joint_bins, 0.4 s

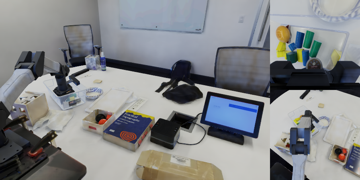R joints 29 166 133 -39 -6 42, 466 311 39, 22 25 -94, -17 -94 -29, 49. Camera -145 -630 615, 77 45 -44, 50 -86 0

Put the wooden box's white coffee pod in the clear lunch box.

128 128 130 124 128 127 177
